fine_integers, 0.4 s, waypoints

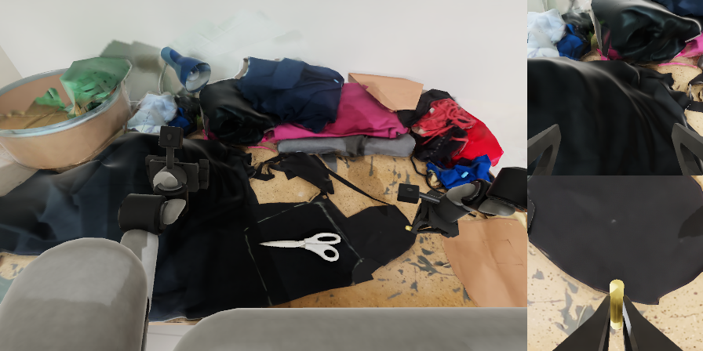R 423 -326 68, 10 25 -96, 92 -39 0, 9. L 536 249 192, 92 -2 -40, -5 -100 -6, 89. Base. Camera 67 59 633, 69 0 -72, 0 -100 0
42341,-32578,6799,-24818,-16340,-3350,919,53567,24913,19163,-26051,1249,-17100,8915,0,0,0

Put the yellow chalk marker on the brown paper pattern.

36075,-45940,6625,-24040,-17414,-3141,718,53568,24913,19140,-26043,1252,-17103,8915,0,0,-3
